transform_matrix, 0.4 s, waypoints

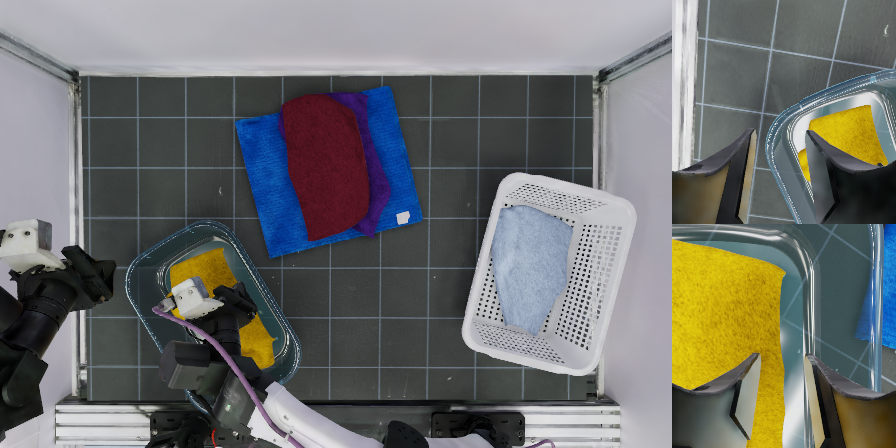R 312 215 67, 67 27 -69, 50 -86 14, 39. L 379 405 192, 59 9 -80, 17 -99 1, 42. Camera 462 1 807, -2 0 -100, 0 -100 0
right matrix: 0.557 0.495 0.667 0.312 0.434 -0.858 0.275 0.215 0.708 0.136 -0.693 0.067; gripper: 0.039
left matrix: 0.788 0.166 0.593 0.379 0.138 -0.986 0.093 0.405 0.600 0.008 -0.800 0.192; gripper: 0.042

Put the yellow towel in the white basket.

right matrix: 0.555 0.498 0.667 0.313 0.435 -0.857 0.277 0.213 0.709 0.137 -0.692 0.032
left matrix: 0.788 0.166 0.593 0.379 0.137 -0.986 0.093 0.405 0.600 0.008 -0.800 0.192; gripper: 0.043
